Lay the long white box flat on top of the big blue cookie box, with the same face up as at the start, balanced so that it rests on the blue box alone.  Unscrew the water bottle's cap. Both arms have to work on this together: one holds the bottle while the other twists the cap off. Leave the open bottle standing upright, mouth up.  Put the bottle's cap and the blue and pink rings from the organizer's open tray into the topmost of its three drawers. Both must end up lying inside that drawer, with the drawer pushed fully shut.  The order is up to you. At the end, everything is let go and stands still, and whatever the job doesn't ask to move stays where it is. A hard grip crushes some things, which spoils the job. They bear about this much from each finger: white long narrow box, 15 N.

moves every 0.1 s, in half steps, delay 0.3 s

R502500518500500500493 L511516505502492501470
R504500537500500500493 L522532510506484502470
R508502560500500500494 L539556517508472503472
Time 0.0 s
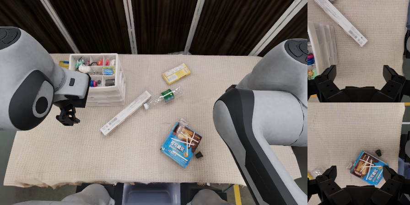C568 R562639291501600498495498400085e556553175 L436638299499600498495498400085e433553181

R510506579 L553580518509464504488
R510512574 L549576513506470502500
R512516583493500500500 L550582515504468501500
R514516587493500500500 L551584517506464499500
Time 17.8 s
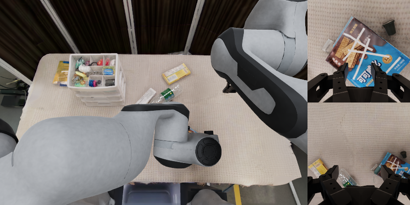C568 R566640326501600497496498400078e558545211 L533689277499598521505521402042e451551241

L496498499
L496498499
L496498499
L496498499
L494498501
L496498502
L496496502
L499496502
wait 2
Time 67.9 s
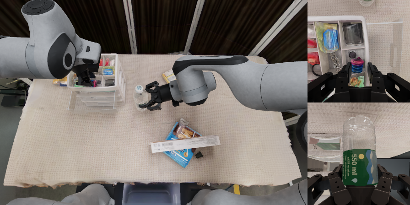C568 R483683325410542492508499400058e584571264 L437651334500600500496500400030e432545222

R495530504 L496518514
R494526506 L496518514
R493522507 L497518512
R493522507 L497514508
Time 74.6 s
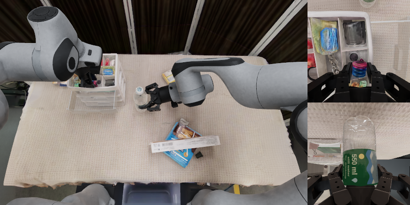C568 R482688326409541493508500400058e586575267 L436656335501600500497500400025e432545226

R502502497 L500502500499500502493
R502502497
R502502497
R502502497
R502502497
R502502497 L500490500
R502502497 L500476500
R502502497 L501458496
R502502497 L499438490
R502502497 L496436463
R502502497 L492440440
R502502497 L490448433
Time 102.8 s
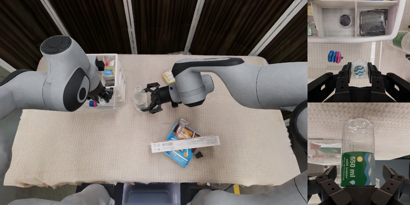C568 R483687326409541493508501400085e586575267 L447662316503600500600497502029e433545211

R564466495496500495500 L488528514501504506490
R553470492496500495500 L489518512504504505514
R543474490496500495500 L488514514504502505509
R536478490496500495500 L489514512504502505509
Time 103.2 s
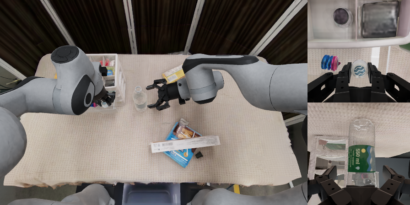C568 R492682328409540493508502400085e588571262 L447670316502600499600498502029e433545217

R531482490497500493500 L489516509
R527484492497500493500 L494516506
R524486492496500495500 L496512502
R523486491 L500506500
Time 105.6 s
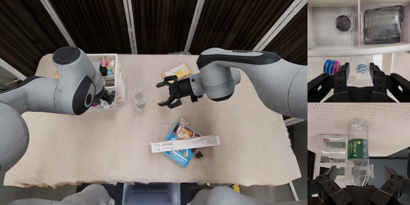C568 R503674327410542492508500400085e585563253 L445671318500600501600500500038e433545219

L465422419506498499500
L458450402506500499500
L464474406506500499500
L467498406506502499540
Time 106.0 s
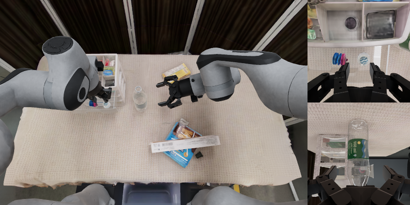C568 R503674327410542492508500400085e585563253 L444661317500600499600500500038e433545211

L471516411507502497540
L478536425508504498540
L481550442511504498527
L491556467513504499514
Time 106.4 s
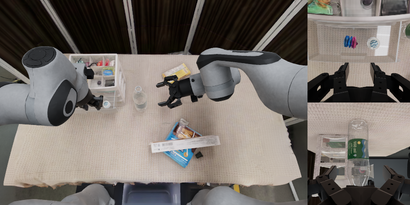C568 R503674327410542492508500400085e585563253 L438659306499600501600501502046e431547198

L496558485514502497500
L499542509516502498500
L498532528518502498500
L497518551523502498500
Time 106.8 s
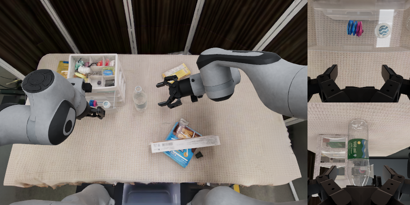C568 R503674327410542492508500400085e585563253 L435668299500600505600500502080e431548193

L496510567527502499500
L497506580534502499500
L496504584539502500500
L495504564529502500500
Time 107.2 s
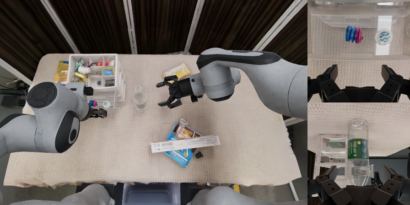C568 R503674327410542492508500400085e585563253 L435672304500599516600499502080e431547197

L494504556526502501500
L494502552523502501500
L494498552523500501500
L495500543519500501500
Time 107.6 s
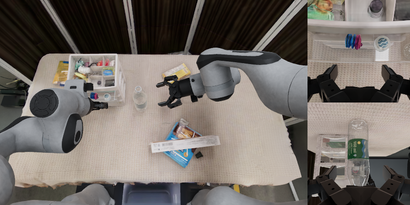C568 R503674327410542492508500400085e586563253 L435673315501594534600498501080e432545206

L495500535513500502500
L498498532511500502500
L498496532511500502500
L498494532509500501500
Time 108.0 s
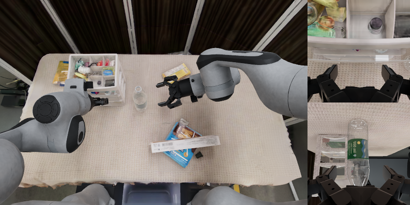C568 R503674327410542492508499400085e586563253 L435673322501590544600498501080e432545214

L499494531507500500500
L499494531
L498494532
L499494531
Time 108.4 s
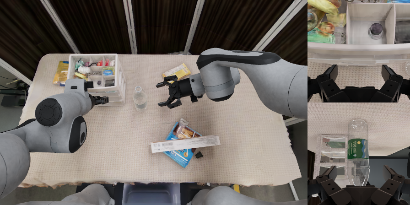C568 R503674327410542492508499400085e586563253 L435674324501587549600498501080e433545218

L498494525
L498494521
L498494518
L497494515
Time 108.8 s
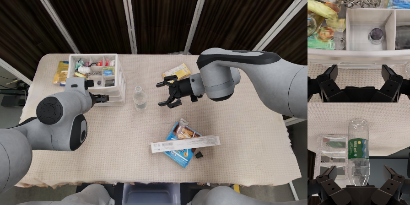C568 R503674328410542492508500400085e586563253 L435674326501587550600498501080e433545220

L497494515
L498496513
L499496509
L501498506
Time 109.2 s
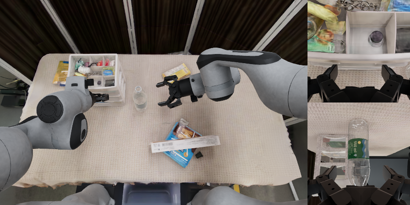C568 R503674328410542492508500400085e586563253 L435673327501587550600498501080e433545221

hold
hold
L500496486496500502500
L501494469492500502500
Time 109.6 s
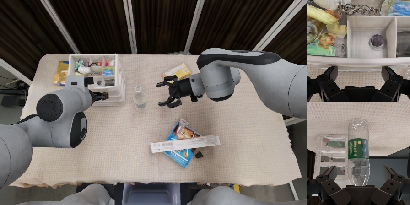C568 R503674328410542492508500400085e586563253 L435673329501587550600498501080e433545221

L501486445483500500500
L499478427478500500500
L500468421478500500500
L502460422481500499500
L504464426484500499500
L506470430487500498500
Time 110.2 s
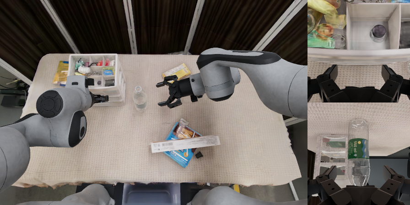C568 R503674328410542492508500400085e586563253 L434674325500591542600499500080e433545218

L506480434489500498500
L507486440489500498500
L507488442489500498500
L506488444491500496500
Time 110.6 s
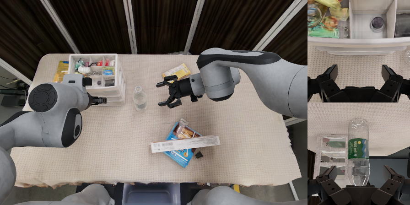C568 R503674328410542492508500400085e586563253 L434670319500594535600500500080e433545207

L508488445492500497500
L507488450493498496500
L508490455495498497500
L508492460
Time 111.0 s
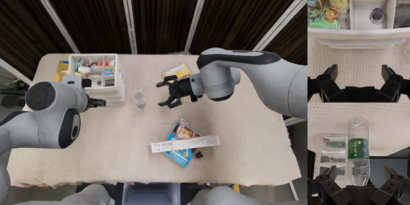C568 R503674328410542492508500400085e586563253 L434669315499595530600501500080e433546202

L508494462
L509494465
L509496465
L507492471
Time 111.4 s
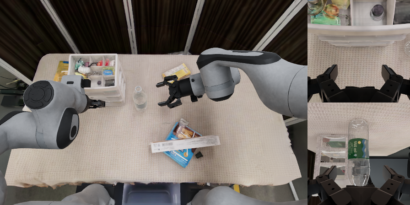C568 R503674328410542492508500400085e586563253 L434668314499596528600501500080e433546199

L507486483
L504482493
L502484501
L501490506
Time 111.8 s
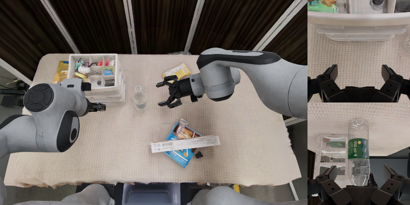C568 R503674328410542492508500400085e586563253 L434670310500597526600499501080e432547197

L499498504
L499504504
L498506503
L498506503
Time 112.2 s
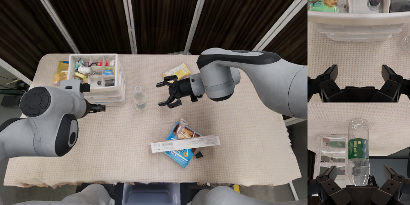C568 R503674328410542492508500400085e586563253 L435667309501596528600499501080e432548192

L498506503
L498506503
L498506503
L498506503
L498506503
L498504503
L497502505
L498500506
L497498508
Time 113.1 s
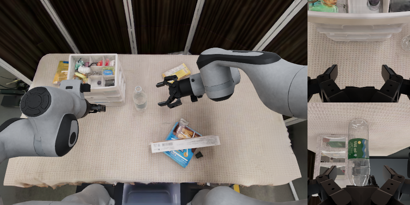C568 R503674328410542492508500400085e586563253 L435667309501596528600499501080e432548192

L499496509
L500496507
L500498507
L501498503
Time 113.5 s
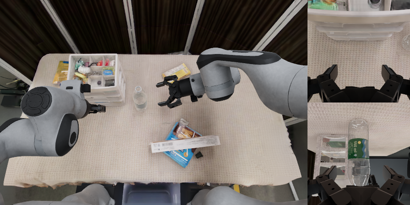C568 R503674328410542492508500400085e586563253 L435668308501596527600499501080e433548193

hold
hold
hold
L500500500501544513500
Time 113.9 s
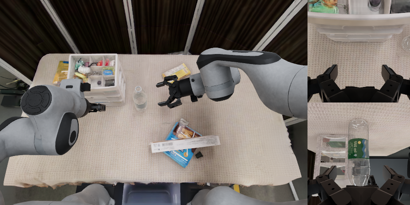C568 R503674328410542492508500400085e586563253 L435668309500596527600499501080e432548194

L500500500500588524500
L500500500501620534500
L501502498500634539500
L506502499500640539500
L508500498500642539500
L508500498499642540500
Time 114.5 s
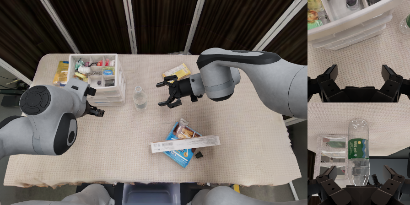C568 R503674328410542492508500400085e586563253 L434668309500596528591511459080e431548194

L508498498501642542500
L507498497501644542500
L507498497499644540500
L506498494498644542500
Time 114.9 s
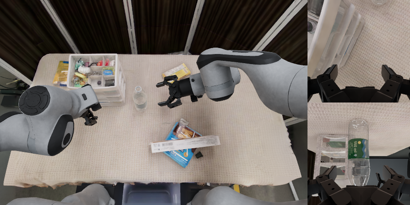C568 R503674328410542492508500400085e586563253 L434668310501596528536526410080e425548194

L507496493498644542500
L506508494501608534460
L508518496503574524460
L506538499504554519460e484494538
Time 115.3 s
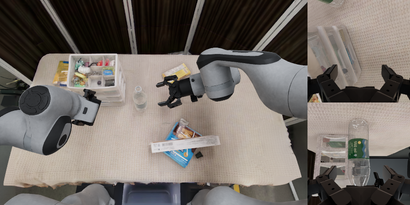C568 R503674328410542492508500400085e586563253 L434668310501596528459526412080e419549196

L508556503508552517460e500486568
L509574501506552516460
L512582501506552516469
L510584499505552518485
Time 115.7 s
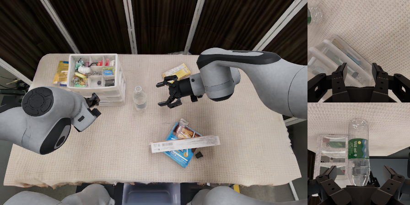C568 R503674328410542492508500400085e586563253 L433670311499595530424519438041e417549199

L506584502505550521500
L501582503505550521500
L501580510505548518500
L504560512504536512494e533520645
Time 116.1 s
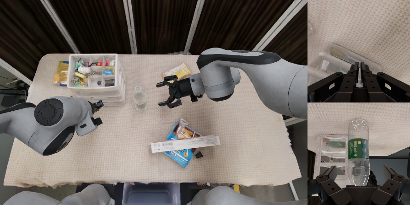C568 R503674328410542492508500400085e586563253 L434680313499594535409514461006e421546213

L503554517499532512514e527524632
L500546517504526508500e522524611
L498546521506526506500e514526598
L499542523508524506491e501524580
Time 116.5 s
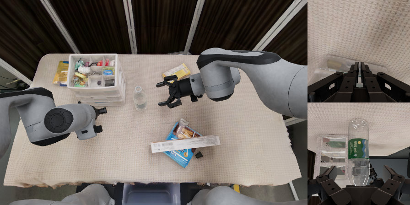C568 R503674328410542492508500400085e586563253 L434688312498593537402506479004e427546229

L500530524509520504486e493520558
L493526529511516502487e482518545
L484520535511510502500e474514535
L480518537508506503500
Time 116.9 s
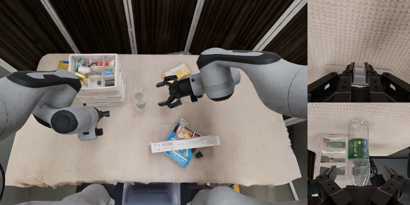C568 R503674328410542492508500400085e586563253 L436694312499593536400502491012e429549241

L478516533507504504500
L477516528506504506494
L480516525507506507514
L481512521507506507500e479508510
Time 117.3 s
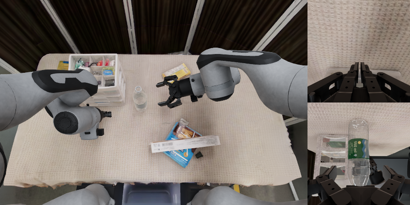C568 R503674328410542492508500400085e586563253 L437697314502593538400503496005e427551247

L481506518507506507500e482504505
L478502514506504506491
L475500512506500506486
L478498514506500506488
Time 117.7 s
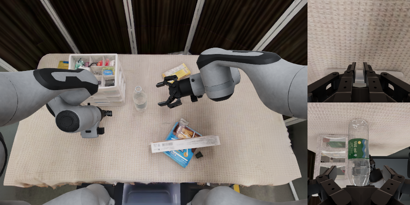C568 R503674328410542492508500400085e586563253 L437700316502592538400503498017e425552250

L484496513507500504500
L488496511505500503500
L488498507
L491498503
